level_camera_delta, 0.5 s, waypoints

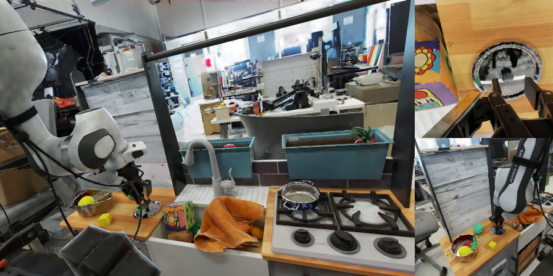R -296 368 597, 8 98 19, -93 0 38, 36. Camera 411, -6 30 95, 98 19 0

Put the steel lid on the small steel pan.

R503526509501500500501
